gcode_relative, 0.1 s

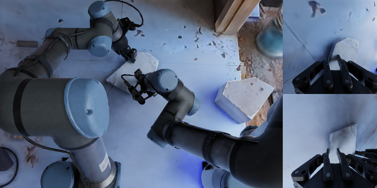R 402 34 41, 28 28 -92, 66 64 39, 31. L 523 92 40, -17 -32 -93, -44 -82 36, 33. Camera 74 16 973, 29 2 -96, 3 -100 -1

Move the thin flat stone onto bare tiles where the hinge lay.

T1 G91 G1 X-0.3 Y3.8 Z-0.3 A0.1 B0.1 C0.7 S30.0
T2 G91 G1 X-1.0 Y5.3 Z-0.2 A0.0 B0.2 C0.7 S33.3
